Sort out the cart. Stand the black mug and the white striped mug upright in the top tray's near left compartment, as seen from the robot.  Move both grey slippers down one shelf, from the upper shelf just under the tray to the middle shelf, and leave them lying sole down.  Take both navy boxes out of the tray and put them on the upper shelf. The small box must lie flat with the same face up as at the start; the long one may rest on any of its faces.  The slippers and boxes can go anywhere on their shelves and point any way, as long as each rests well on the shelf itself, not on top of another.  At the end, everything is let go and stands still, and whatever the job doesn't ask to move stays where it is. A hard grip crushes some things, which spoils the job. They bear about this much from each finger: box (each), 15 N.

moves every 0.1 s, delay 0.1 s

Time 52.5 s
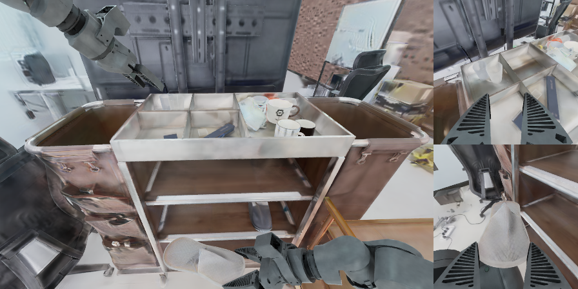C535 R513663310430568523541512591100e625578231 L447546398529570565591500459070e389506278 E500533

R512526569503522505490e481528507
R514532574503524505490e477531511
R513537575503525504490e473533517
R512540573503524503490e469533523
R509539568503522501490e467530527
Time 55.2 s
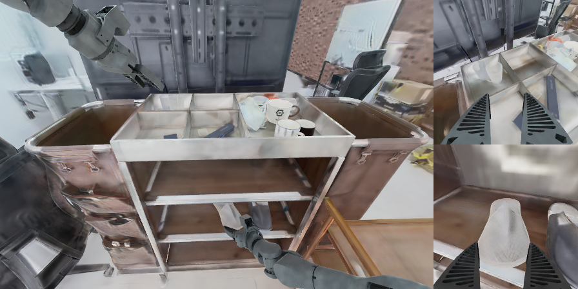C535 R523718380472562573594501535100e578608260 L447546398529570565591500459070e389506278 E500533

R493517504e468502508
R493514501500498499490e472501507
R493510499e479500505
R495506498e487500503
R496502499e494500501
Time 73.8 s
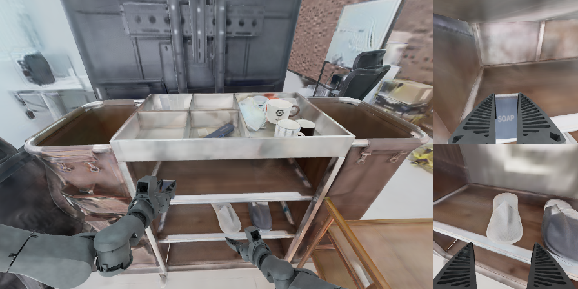C535 R527713364471562573593500537118e593605249 L452635376508538592600500492045e390545284 E500533

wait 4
L501502505
L501503510
L502502513
L503502514
L503503514
L503503513
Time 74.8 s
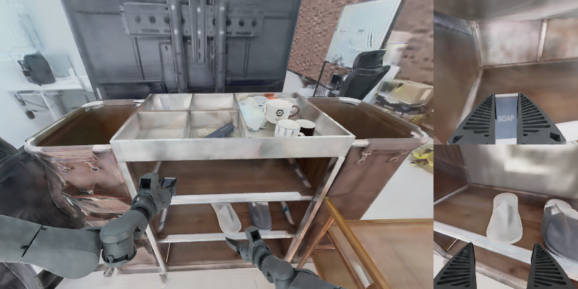C535 R527713364471562573593500537118e593605249 L452637381507538592600500492045e391545287 E500533

L502506510e503506502
L501509508e503509501
L499518501
L500518499
L501514499
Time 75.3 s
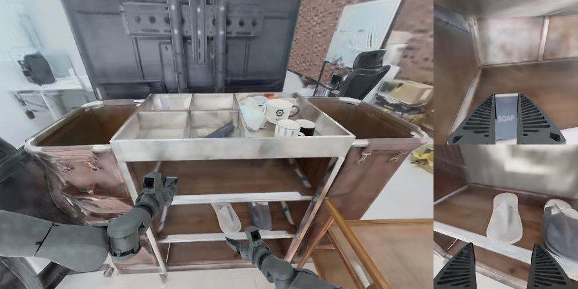C535 R527713364471562573593500537118e593605249 L452641385508538592600500492045e394548289 E500533

L501513499
L502509500
L502507500e500508496
L501504500500500500526e498506495
L498507496499500501526
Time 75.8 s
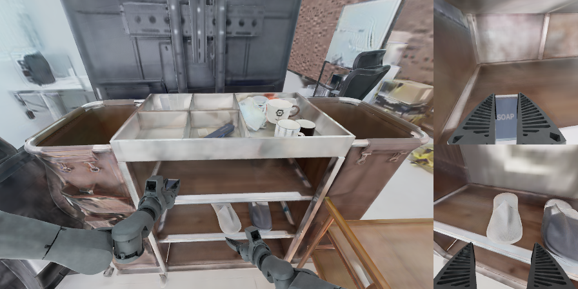C535 R527713364471562573593500537118e593605249 L453645386508537592600499492056e395552289 E500533

L499503498499500501514
hold
hold
hold
hold
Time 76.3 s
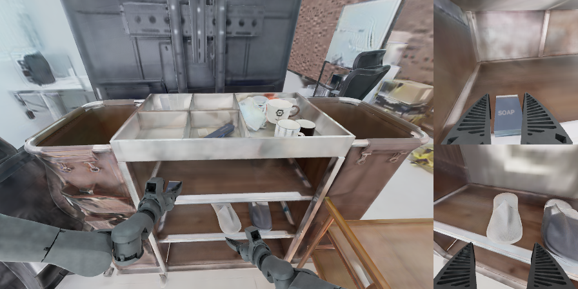C535 R527713364471562573593500537118e593605249 L453646385508538592600500492069e395552288 E500533

L499497494
L498493488
L497488481
L496485476
L495482472
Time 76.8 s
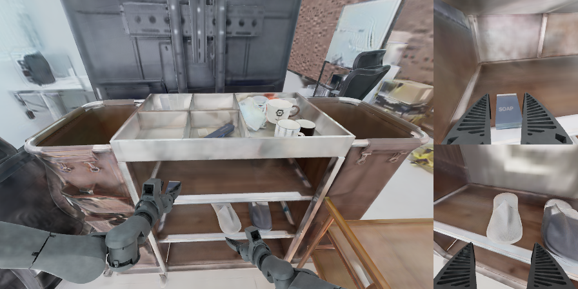C535 R527713364471562573593500537118e593605249 L453641378508538592600500492069e391550284 E500533

L495481470
L495483474500500500468
L495486478500500500468e487495476
L496493488500499500485
L498499495
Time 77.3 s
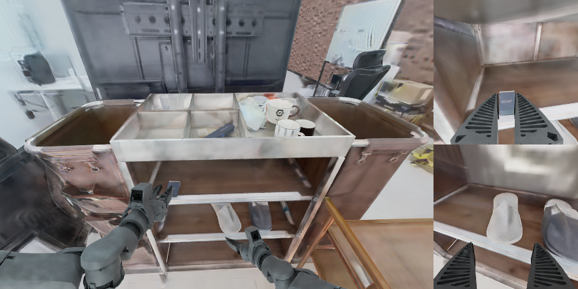C535 R527713364471562573593500537118e593605249 L451634367508538592600500492036e385547275 E500533

hold
hold
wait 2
L512498504500503500500e502500505
L545493511498508499500e509498519
L589484516496516498500e519495537
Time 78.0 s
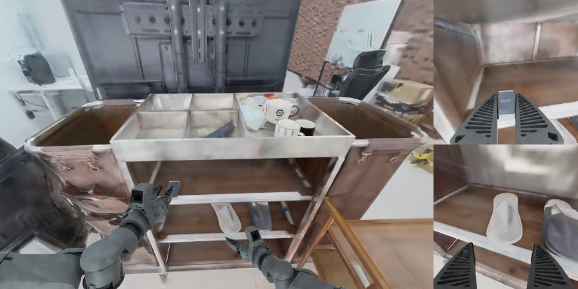C535 R527713364471562573593500537118e593605249 L457633369511539591599499488036e388546279 E500533

L631474507495525499500e530490551
L655465485494532500500e540483557
L601476482496522500500e527487535
L599473463497525502500e530483533
L617470435494532505500e541476538
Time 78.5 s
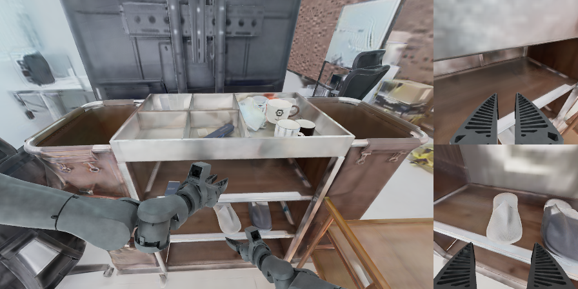C535 R527713364471562573593500537118e593605249 L510622366543546577588496453036e399540297 E500533

L621464412496537506500e548471538
L585476414497531506500e541475527
L548486441499520505500e526483515
L519494474500509502500e512493506
L505500492
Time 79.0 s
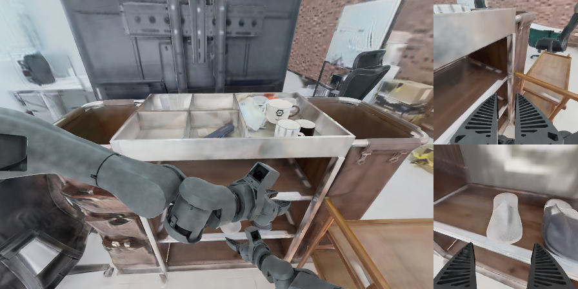C535 R527713364471562573593500537118e593605249 L552610334568555547558499418036e415531310 E500533

hold
hold
hold
hold
hold
L502500502500501501500e503495502
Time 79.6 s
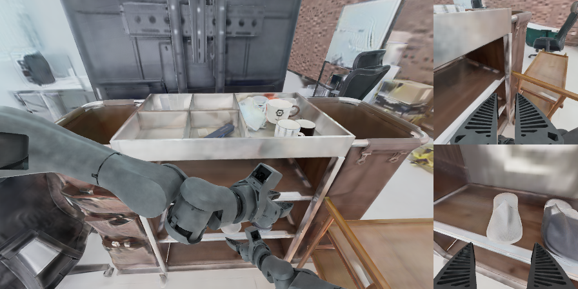C535 R527713364471562573593500537118e593605249 L552611333569556547557499418036e417528311 E500533

L507499510501503504500e511484505
L514496520502506507500e521468508
L521488529504509510500e531452507
L525476535504510512500e540438503
L529463533503510512500e546429494
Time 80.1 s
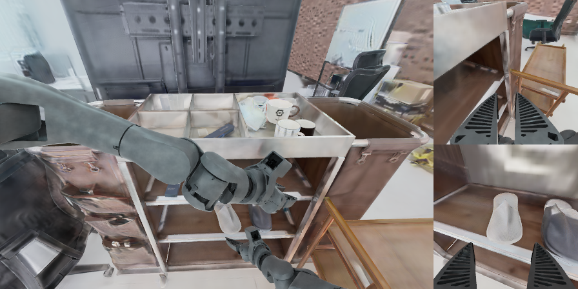C535 R527713364471562573593500537118e593605249 L559609342566565539547505412036e428512311 E500533

L532449527502509511500e550425484
L535438515501508510500e552426473
L537432501500507508500e550433465
L537433487499507505500e546442460
L534441479499506503500e539454460
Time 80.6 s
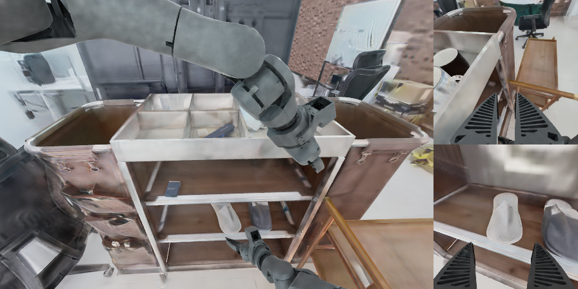C535 R527713364471562573593500537118e593605249 L575584346560575528535507407036e449483303 E500533

L527454479499504503500e531468466
L517472485500503502500e519482478
L507489494e508492490
L501497498
hold
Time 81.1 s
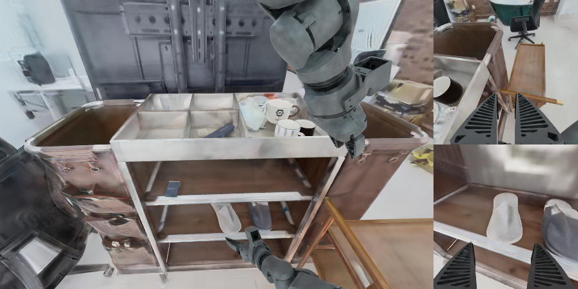C535 R527713364471562573593500537118e593605249 L585568339560576524529507405036e460471292 E500533

hold
hold
L498496514499497498500e496504505
L491486552497492494500e485514518
L473481596495486490500e473528531
L450490621494481488500e465537536
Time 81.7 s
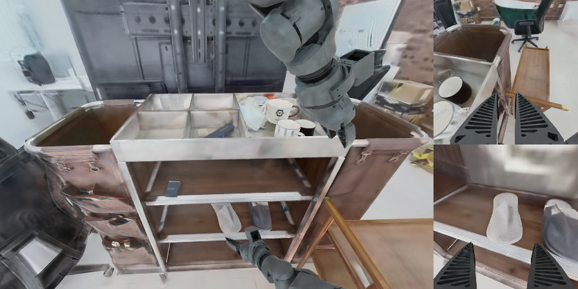C535 R527713364471562573593500537118e593605249 L582564353562574527536503407036e458474295 E500533

L435508614493480491500e466538531
L444516578494485495500e477529521
L472511533497493498500e489514509
L494504507
hold
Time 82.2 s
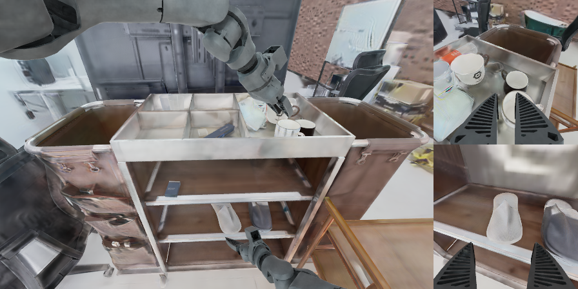C535 R527713364471562573593500537118e593605249 L560566390563569536556492417036e446487306 E500533

hold
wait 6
L501512503e501506504
L503538507e503519511
L503547506e504523513
L503529500e503514508
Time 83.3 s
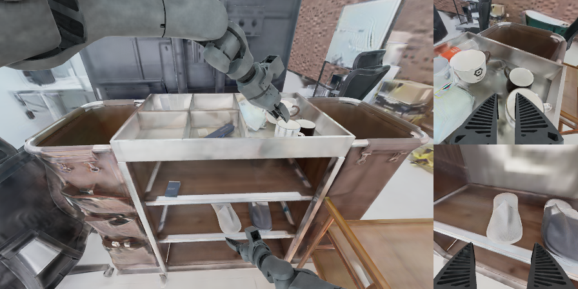C535 R527713364471562573593500537118e593605249 L561577393563569536556492418036e446490308 E500533

L502509498
L500502500
hold
hold
L500501500500500500464
L500501500500500500464
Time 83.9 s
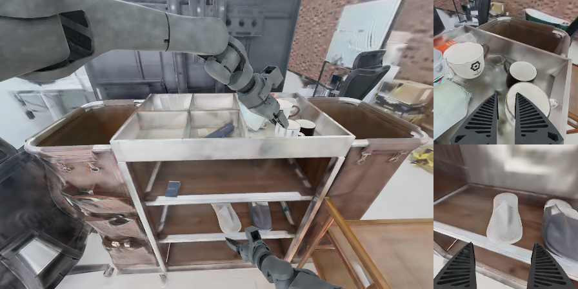C535 R527713364471562573593500537118e593605249 L561579392563569536556492417016e447493309 E500533

L500501500500500500484
L499502499500500500488
L499502500500500500488
L499502500499500501488
L499495500
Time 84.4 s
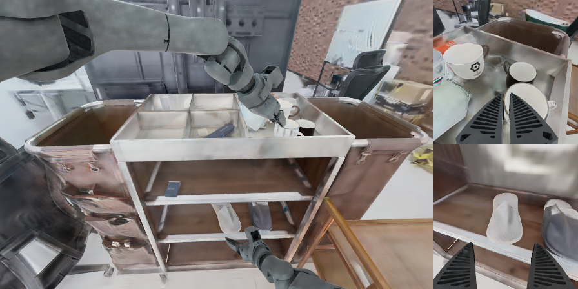C535 R527713364471562573593500537118e593605249 L561578393563569536556492417012e447492309 E500533

L499488499
L500477499
L503468499
L503459500
L503455499
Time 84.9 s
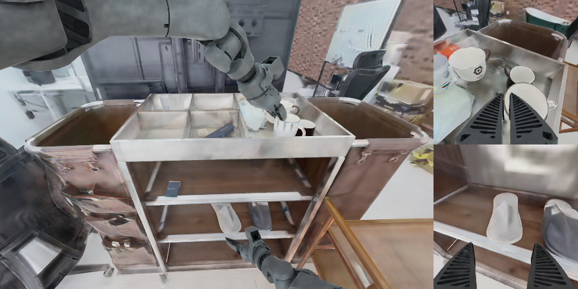C535 R527713364471562573593500537118e593605249 L560569393562570535556492418012e448488306 E500533

L497450500501499499490
L491447501501497499490
L478454504501492499490
L466462507501488499490
L467473505500490499490
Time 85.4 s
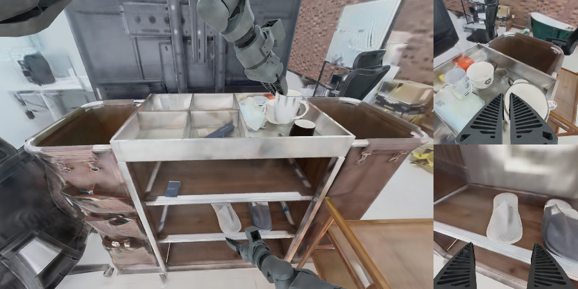C535 R527713364471562573593500537118e593605249 L552550394558570542564492424012e446480301 E500533

L475476504500493499490
L488485501500496500490
L497492500
L501496499
L501497499
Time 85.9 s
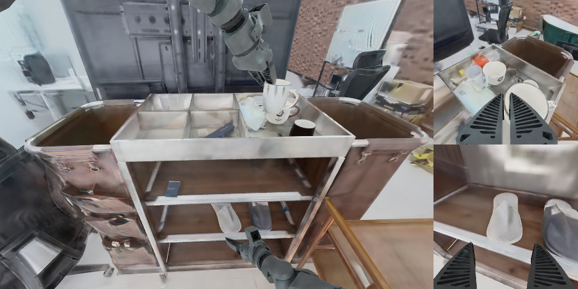C535 R527713364471562573593500537118e593605249 L545544395555570546569492428012e441477298 E500533

L501496499
L501496499
L501497499
L501498499
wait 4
L490498505502497500490e494497496
L461493515504490502490e483488485
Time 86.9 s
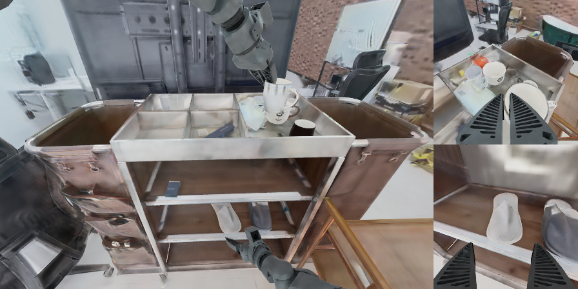C535 R527713364471562573593500537118e593605249 L545544394555570547570492429012e439475295 E500533

L423487527506480504490e472478471
L396481526507472503490e463474460
L387482515505469501490e460476454
L399486502502472499490e464483458
L433490496501482499490e476491471
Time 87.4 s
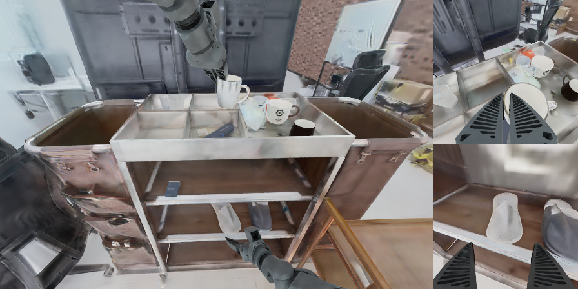C535 R527713364471562573593500537118e593605249 L501543402527570566593500463012e427467283 E500533

L474492498502493499490e489496486
L495496501
L498499502
L497500502
L498500502
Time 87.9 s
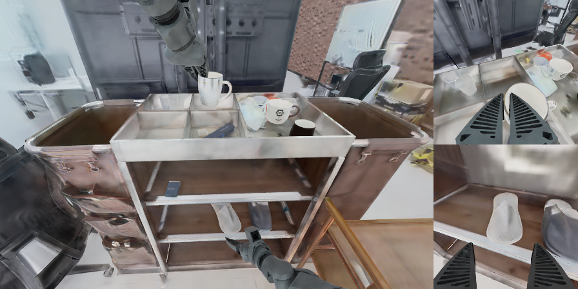C535 R527713364471562573593500537118e593605249 L489540400520569570596499473012e422465276 E500533

L498501501
hold
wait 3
L461501511501490499490e489503496
L377512522501469496490e464512485
L322530510499455493490e445523476
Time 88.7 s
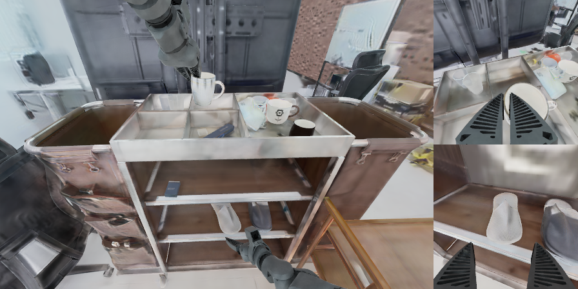C535 R527713364471562573593500536118e593605249 L466544405506568573600499493012e417467274 E500533

L392519498500472494490e463517482
L444514490499484494490e476513487
L472508493499492497490e488507493
L487505496500496499490
L503498500
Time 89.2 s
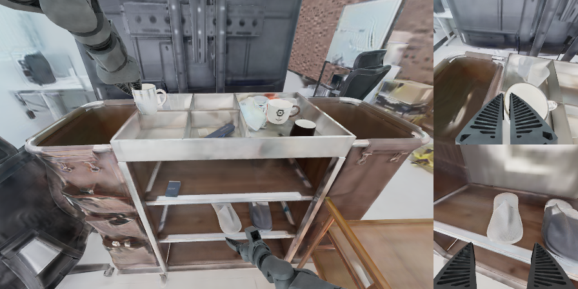C535 R527713364471562573593500537118e593605249 L430552402487569571596492526012e404473268 E500533

hold
hold
hold
L500517502e498505505
L499555504e495516518
L503586501e493526528
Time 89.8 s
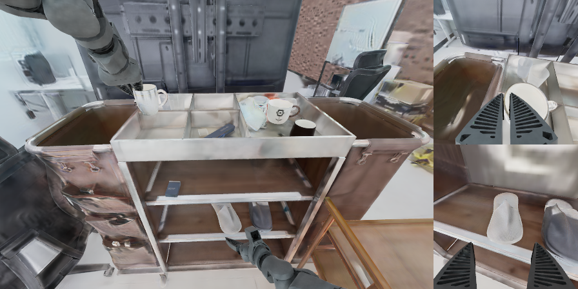C535 R527713364471562573593500537118e593605249 L429556404486568572596493526012e404474269 E500533

L508575496e495524524
L507538495e498512512
L503511498
hold
hold
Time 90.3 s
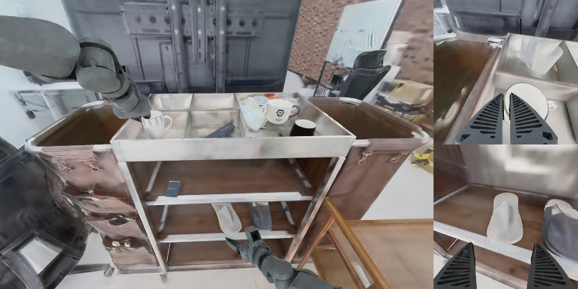C535 R527713364471562573593500537118e593605249 L431578403487569571596492526012e402481277 E500533

hold
L501501500499501499517
L500501500500501499517
L500492497499500500515
L501484495e508485491
L502469495e509480485
L501460495
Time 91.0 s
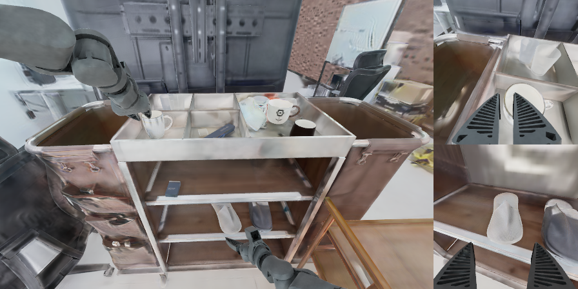C535 R527713364471562573593500537118e593605249 L431573402487570570596492526027e403478274 E500533

L501460495501501501509
L502465495501501500509
L502480497500500500506
L500492499e505493496
Le505495498
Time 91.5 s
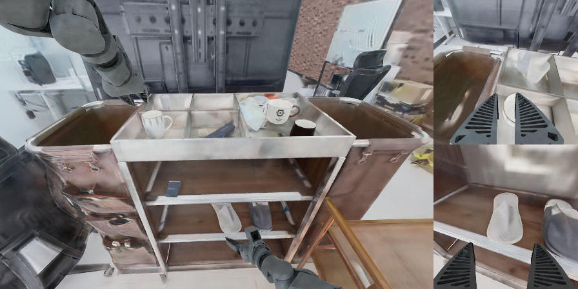C535 R527713364471562573593500537118e593605249 L432560400487569571596492526036e404473268 E500533

hold
hold
hold
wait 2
L510498504500503500500e504498503
L537492516500511501500e517493513
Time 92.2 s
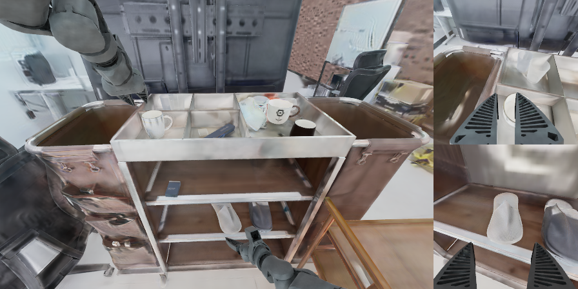C535 R527713364471562573593500537118e593605249 L432559401488569571597492525036e409471271 E500533

L579487525499521502500e535489526
L619493521497530502500e550490537
L651507503493536500500e560496543
L668520478489538498500e564504544
L599520478492522499500e540505527
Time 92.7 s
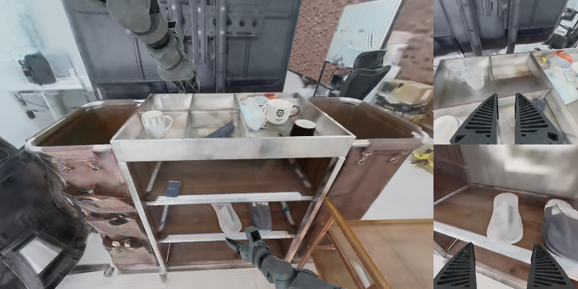C535 R527713364471562573593500537118e593605249 L497554407527572563595488472036e427469283 E500533

L589523466491519498500e535509522
L604517454490522495500e537511522
L584517456491518496500e531510517
L531513479495508499500e514506508
L507504494
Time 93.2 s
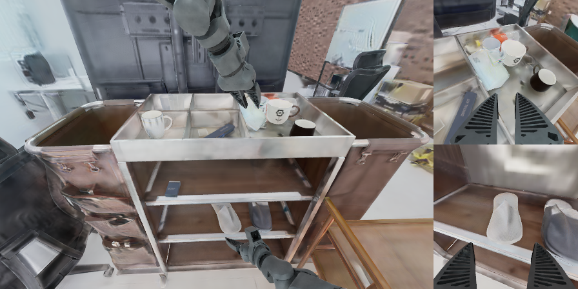C535 R527713364471562573593500537118e593605249 L534561392547577543583478449036e442472293 E500533

hold
hold
L500502499
L500502499
hold
L507501502501501501500e506501502
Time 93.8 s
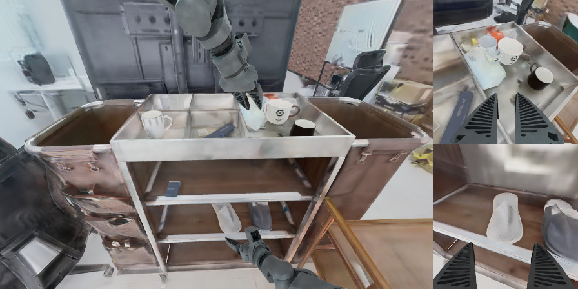C535 R527713364471562573593500537118e593605249 L534561391547577543583478449036e444472294 E500533

L526503507504505501500e519506508
L552507511507511501500e535514514
L574512508509516501500e549523517
L589518498509519501500e556529516
L594522486507519500500e557534512
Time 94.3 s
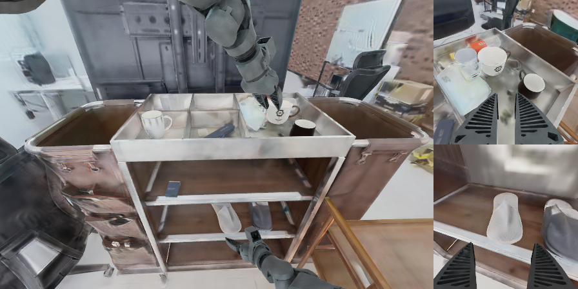C535 R527713364471562573593500537118e593605249 L561564396554573542571488430036e459480299 E500533

L588524476504518499500e552534507
L570523473502515499500e542529502
L544516479501509499500e525518500
L519508489500503499500e510507499
L506501498
